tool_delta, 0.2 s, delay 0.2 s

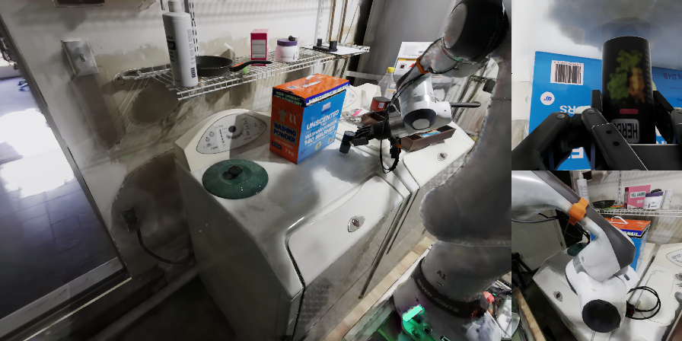R 387 491 913, -74 53 41, -48 1 -88, 42. Camera 562, 1 58 81, 100 -1 0

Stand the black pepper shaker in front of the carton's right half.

R511504509499507501459
